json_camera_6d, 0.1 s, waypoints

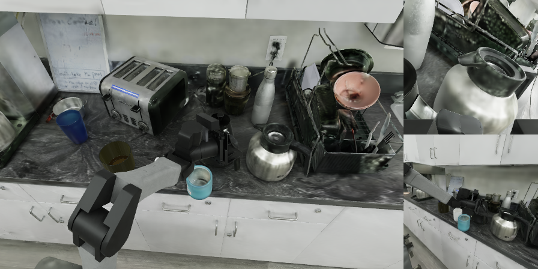R 115 61 798, 88 -19 43, 47 31 -83, 21. Camera 944, 0 -67 -74
{"arm": {"position": [0.115, 0.061, 0.798], "rotation": [-0.027, -0.932, -0.362, 0.471, 0.307, -0.827], "gripper": 0.021}}

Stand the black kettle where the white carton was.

{"arm": {"position": [0.111, 0.060, 0.814], "rotation": [-0.057, -0.924, -0.379, 0.515, 0.298, -0.804], "gripper": 0.000}}
